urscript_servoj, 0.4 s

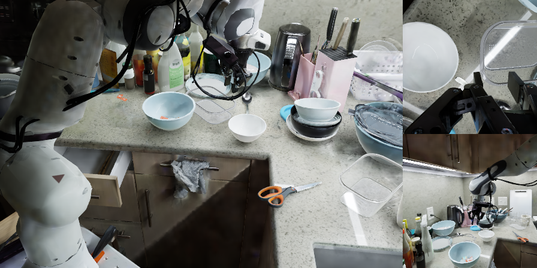R joints -3 32 3 -87 10 124 14, 719 29 164, 5 17 -98, 31 94 18, 34. Camera -208 -515 766, 65 47 -60, 58 -81 0
servoj([-0.0573, 0.5669, 0.0570, -1.5197, 0.1708, 2.1565, 0.2408])
rq_move(152)

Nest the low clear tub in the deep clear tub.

servoj([-0.0511, 0.6256, 0.0618, -1.5315, 0.1734, 2.2303, 0.2360])
rq_move(153)
